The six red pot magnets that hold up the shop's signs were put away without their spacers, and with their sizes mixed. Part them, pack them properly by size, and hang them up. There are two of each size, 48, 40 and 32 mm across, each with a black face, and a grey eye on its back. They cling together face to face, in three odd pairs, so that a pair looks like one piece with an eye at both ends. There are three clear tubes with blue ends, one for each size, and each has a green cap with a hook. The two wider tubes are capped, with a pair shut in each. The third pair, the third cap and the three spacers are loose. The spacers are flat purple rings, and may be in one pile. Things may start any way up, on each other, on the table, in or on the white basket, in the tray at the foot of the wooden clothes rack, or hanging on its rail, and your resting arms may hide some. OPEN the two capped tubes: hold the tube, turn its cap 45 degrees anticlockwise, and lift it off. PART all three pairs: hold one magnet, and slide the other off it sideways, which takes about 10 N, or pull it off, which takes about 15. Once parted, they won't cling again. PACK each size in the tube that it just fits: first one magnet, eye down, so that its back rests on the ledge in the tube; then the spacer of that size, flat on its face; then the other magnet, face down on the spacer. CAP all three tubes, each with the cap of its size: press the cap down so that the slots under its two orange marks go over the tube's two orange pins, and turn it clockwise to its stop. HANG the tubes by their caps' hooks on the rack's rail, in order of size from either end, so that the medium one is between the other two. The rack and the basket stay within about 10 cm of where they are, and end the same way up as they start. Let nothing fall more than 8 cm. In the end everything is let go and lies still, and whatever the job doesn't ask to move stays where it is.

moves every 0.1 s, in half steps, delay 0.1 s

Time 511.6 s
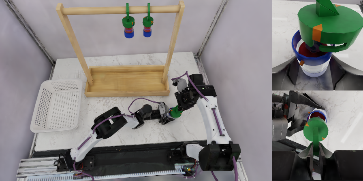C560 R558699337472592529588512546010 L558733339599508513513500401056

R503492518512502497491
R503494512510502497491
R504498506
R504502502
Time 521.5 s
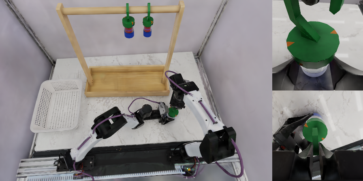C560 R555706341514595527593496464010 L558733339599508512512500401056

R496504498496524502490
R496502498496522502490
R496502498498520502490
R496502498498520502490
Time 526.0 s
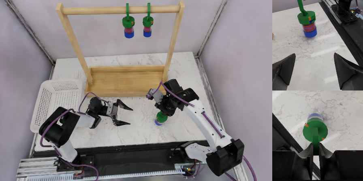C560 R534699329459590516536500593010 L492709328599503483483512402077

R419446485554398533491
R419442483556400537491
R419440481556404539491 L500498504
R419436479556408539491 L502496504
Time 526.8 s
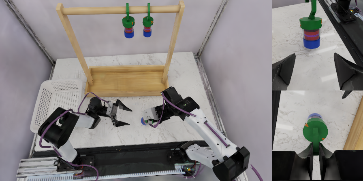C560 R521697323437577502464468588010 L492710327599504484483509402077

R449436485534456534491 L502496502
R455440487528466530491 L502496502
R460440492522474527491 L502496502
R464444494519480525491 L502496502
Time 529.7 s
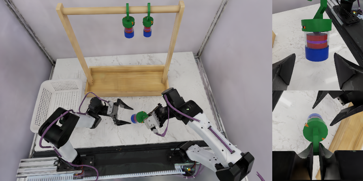C560 R514689321425566499454449573010 L496707328599501484484516403077

L565526488488500497500
L543526492488498499500
L528520494490498501500
L516516499492498502500
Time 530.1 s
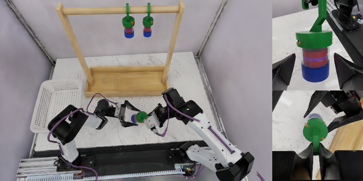C560 R515689321426567499454450573010 L504708326598499482482514403077

L510518501492498504500
L506520498492500504500
L504524496492500504500
L504524494492500506500
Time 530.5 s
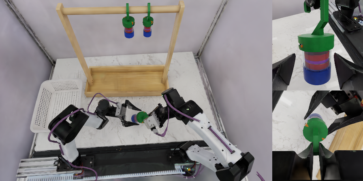C560 R515690321426567499454450573010 L505707326598499483483515403077

L504524494492500506500
L504522494492500506500
L502518496492500504500
L500512498494500504500
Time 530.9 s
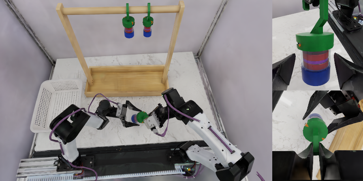C560 R515690321426567499454450573010 L506710326598499482483513402077

L500506500
hold
L500498500500500500460
L500498500500500500460
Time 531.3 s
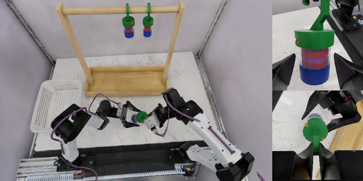C560 R515689320426567499454450573010 L506711326598500483483511402066

L500498500500500500460
L500498500500500500460
L500498500500500500460
L500498500500500500460
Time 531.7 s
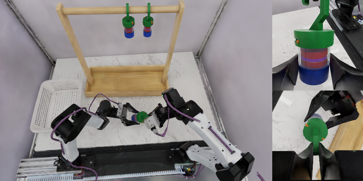C560 R515689321426567499454450573010 L506711326598500483483511402056

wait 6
R498500500500498500524
R498500500500498500524
R498500500500498500522
R502514494 L500488502506500494490
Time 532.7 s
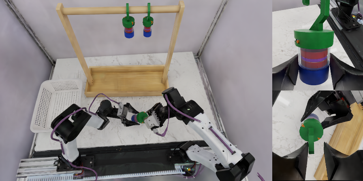C560 R514687322424565501455447572033 L505712325599502483483507402056

R504520492492500496500 L500486502508500494490
R504520492492500496500 L500486500508502494490
R504520494492500496500 L500486500508502494490
R504520494492500496500 L500486500508502494490
R504520494494500496500 L500488502508500494490
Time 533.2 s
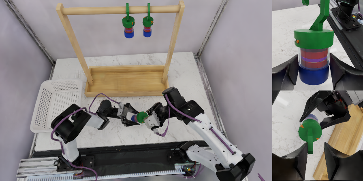C560 R514687321424565501455447572033 L506712326599501483483508402056

R504518492494500496500 L500490502506500496490
R504516494494500496500 L500494500
R527496488494498496500
R549478481494494496500
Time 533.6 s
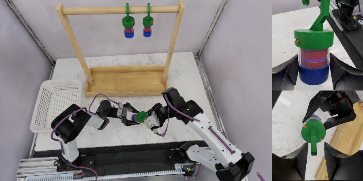C560 R514689321425567499454449573033 L506711326599500483483510402056

R561456490498498498500
R558430505504500502500
R534440502506498504500 L491506514500498504490
R514464495502496504500 L483512525500496506490
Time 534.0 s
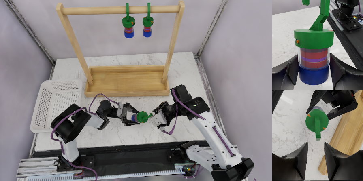C560 R524683322426567501456450574033 L506711326599500483483511402056

R503484486500494502500 L465518558499492510490
R499484490 L451518585501488514490
R498484494 L441496617503480512490
R498484498 L436476626504474508490
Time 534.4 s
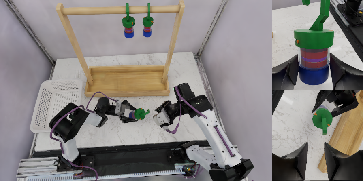C560 R524683321426567499454451574033 L500713337599505491490511401056

R498484500 L439436611504472496490
R498484500 L444406595503472488490
R498490500 L451372577501470478490
L456344572502466470490
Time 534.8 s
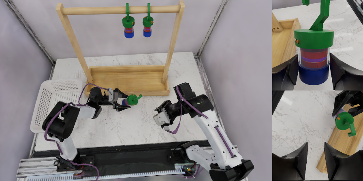C560 R524681321425567499454450574033 L490704353600502506506514401056

L454326571504462464490
L452318573504460462490
L449318577504456460490
L447320581502454460490
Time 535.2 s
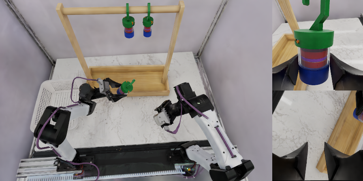C560 R524681321425566499454450573033 L484681362597487522523516404056

L445320583500452460490
L441320585500452458490
L437320586498450458490
L433326588494450458490
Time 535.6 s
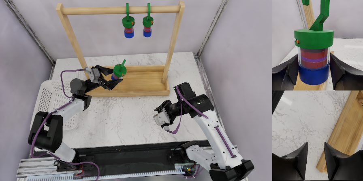C560 R524681321425566499454450573033 L478656371588470537543517411056

L433330588492450457490
L429332586493450455490
L433344578494454460490
L436358568496458462490
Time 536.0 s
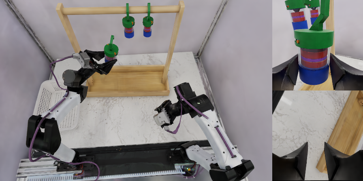C560 R524681321425566499454450573033 L472631381574455551561511421056

L449388551496468470490
L461418542495476476490
L474460535493484482490
L480484531491488487490
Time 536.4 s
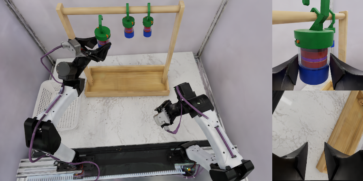C560 R524681321425566499454450573033 L467616384563446556570508429056

L484498529491490489490
L486500527490492491490
L486498525492492492490
L486498525492494492490
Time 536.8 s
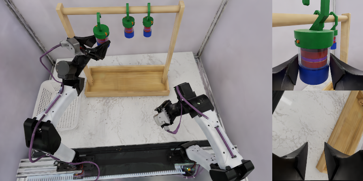C560 R524681321425566499454450573033 L467616385562446558571506430056

L489498521494494492490
L493500518494496494490
L495504514
L498504508
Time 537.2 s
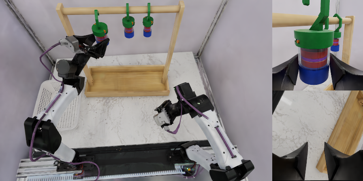C560 R524681321425566499454450573033 L466615388558446561573501431056

hold
hold
L500496496
L500496496
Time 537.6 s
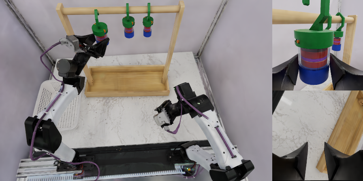C560 R524681321425566499454450573033 L465616389558446562573500432056

L502496494
L502498496
L502496496
L502498496
L502496496
L502498496
L502498496
L500498500
L498498506
L497498516
L498500526
L500504538498500500490
L502510542
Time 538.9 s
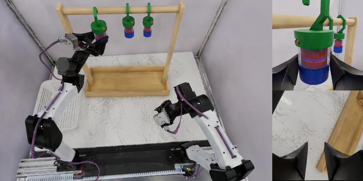C560 R524681321425566499454450573033 L465614391557445561573501432056

L502508542
L502510542
L502510538
L502512536494502502490
